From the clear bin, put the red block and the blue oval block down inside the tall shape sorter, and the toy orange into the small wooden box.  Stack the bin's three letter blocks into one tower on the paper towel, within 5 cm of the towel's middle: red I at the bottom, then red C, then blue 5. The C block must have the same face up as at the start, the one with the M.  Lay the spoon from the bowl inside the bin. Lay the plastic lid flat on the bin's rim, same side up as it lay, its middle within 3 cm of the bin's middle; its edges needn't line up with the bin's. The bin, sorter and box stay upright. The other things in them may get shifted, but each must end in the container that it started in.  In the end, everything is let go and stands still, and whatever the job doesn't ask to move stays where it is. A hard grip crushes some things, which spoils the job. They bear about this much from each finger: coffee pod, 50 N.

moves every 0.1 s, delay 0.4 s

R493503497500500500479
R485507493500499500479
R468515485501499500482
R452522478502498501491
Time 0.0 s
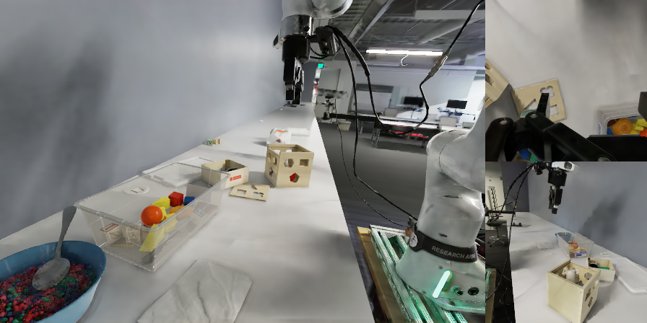C518 R538511421504598481459484410088e639446376

R436529470503498501500
R426533465503497501500
R421535464503497501500
R418534465503496501500
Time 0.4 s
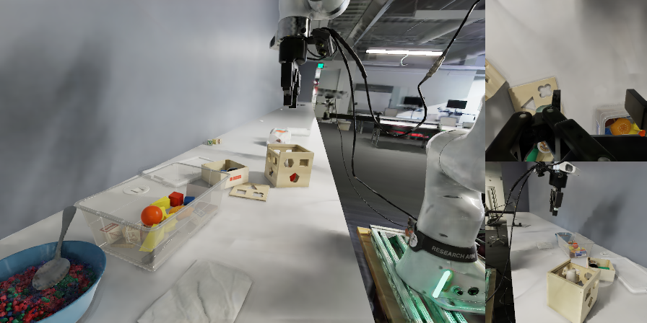C518 R534513419504598482461485409067e636446376

R416533466503496502500
R415532467503496502500
R415532467504496502500
R414532468505496501500
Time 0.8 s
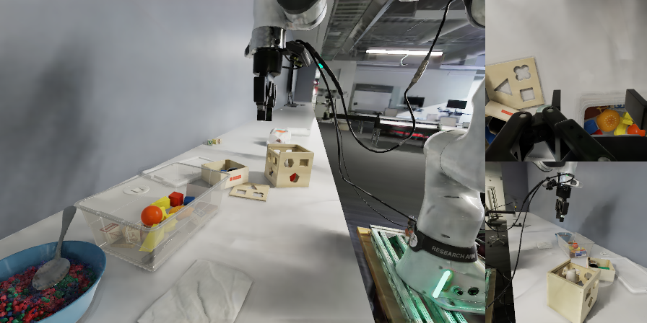C518 R515523409504599487465489407066e625446378

R414533469505496501500
R414534471506495501500
R415538473506496501500
R417541474506496501500
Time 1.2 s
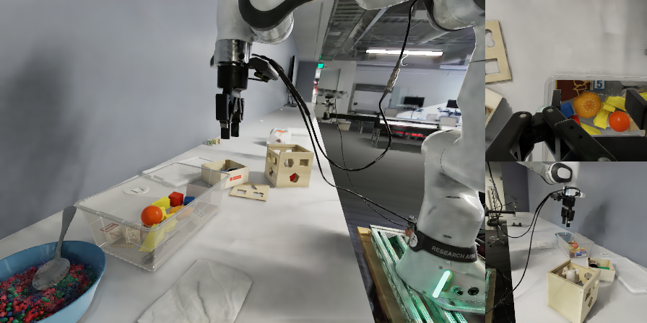C518 R493534397502599490470491405066e608449379

R426545478505497501500
R434547481505497501500
R450544489504498501500
R464540494503499501500
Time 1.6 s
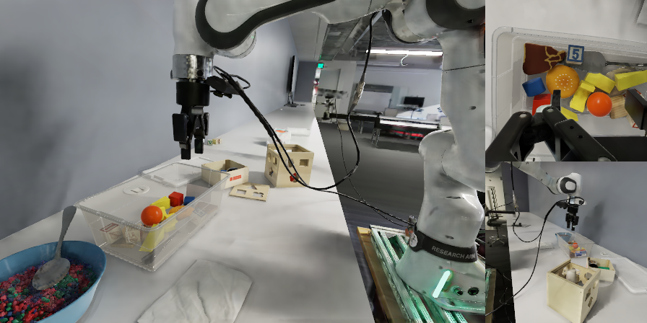C518 R471545386501600495476495403066e588458379

R476529499
R485519502
R490507503
R492499503
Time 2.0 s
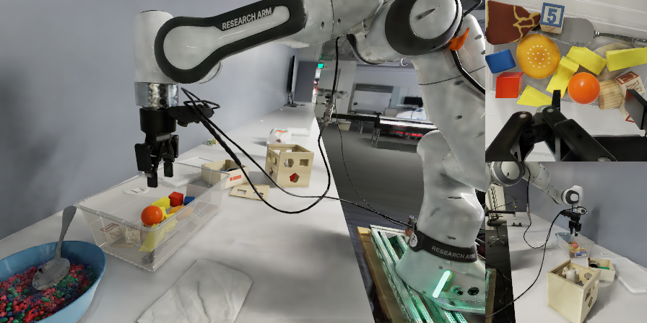C518 R456560379502600498480499402066e573469378

R493496503
R494495503
R495496503
R495497503
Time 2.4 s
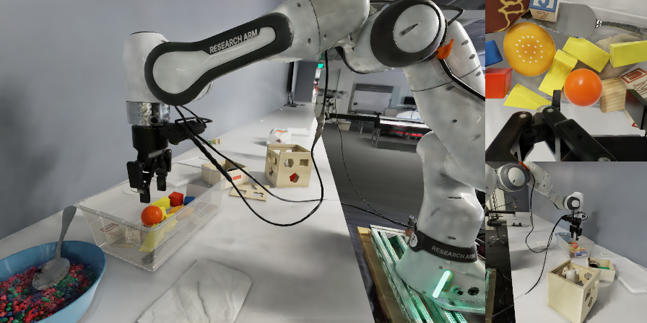C518 R452568379502600498480499402066e568474378

R496498502
R497499501
hold
hold
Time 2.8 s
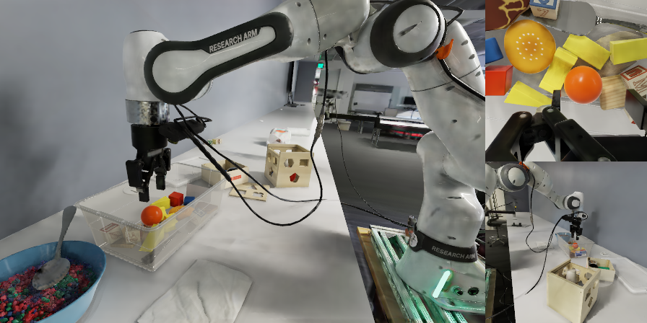C518 R452567379501600499480499402066e568474378

hold
hold
hold
hold
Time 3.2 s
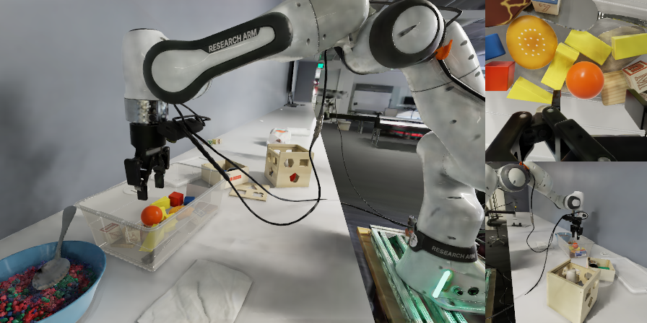C518 R451567380500600500479500402066e568474378

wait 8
R501492501500504500500
R500484502500507500500
R500495502500513501500
R501508502500518501500
R502529502500524500500
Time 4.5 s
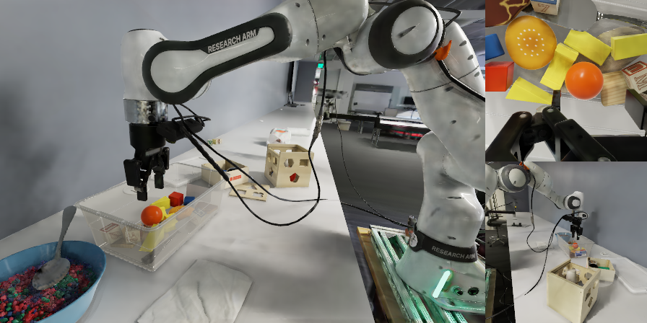C518 R451567380501600500479500402066e568475378

R502544502500527500500
R500551500500521501500
R499551498499513502500
R498539497499507502500
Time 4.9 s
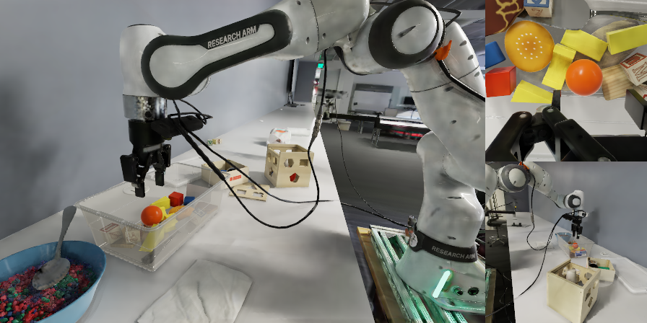C518 R451566380501600500467500406066e567475378

R499528498499504503500
R499514498499502503500
R499506498498502503500
R500502498498501502500
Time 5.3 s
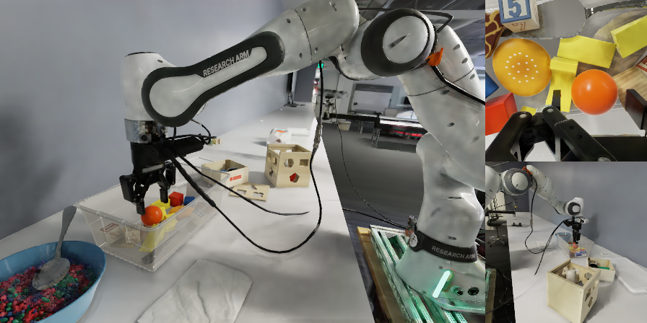C518 R451579381502600501450502414066e565478378

R500502498498501502500
R500502498
R500502498
R501502499
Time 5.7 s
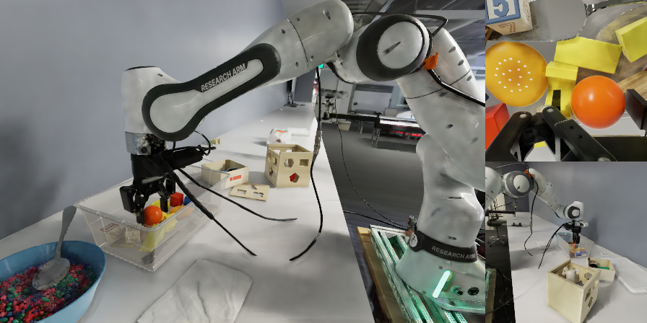C518 R451584381502600501448502415066e563480377

R502501499
R502500499
R502498499
R502497500
R502497500
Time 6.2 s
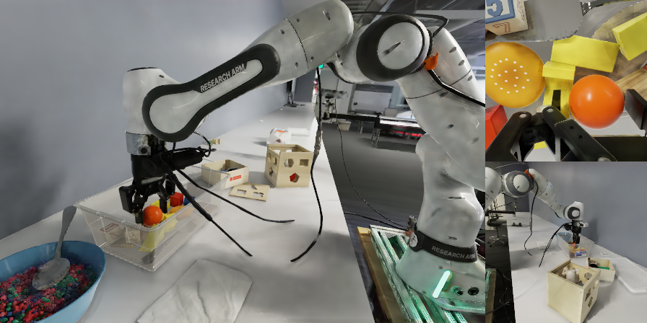C518 R450584380501600500447500415066e563480377

R502498500
hold
hold
hold
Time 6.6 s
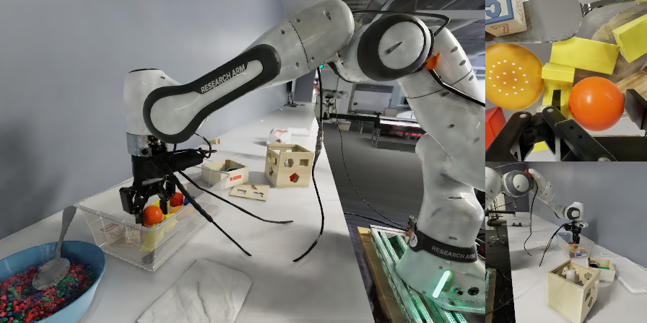C518 R451585380500600500447500415066e564479377

hold
hold
hold
R498500500500500500460
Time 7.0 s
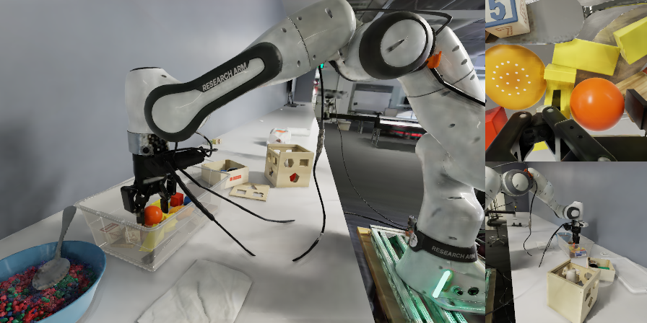C518 R451584380500600500448500415066e564479377

R499500500500500500460
R499500500500500500460
R499500500500500500460
R499500500500500500460
R499500500500500500460
R499500500500500500460
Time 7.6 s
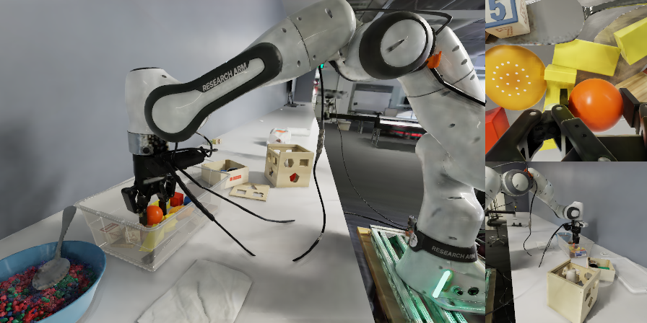C518 R451584380500600500448500415052e564479377

hold
hold
hold
hold
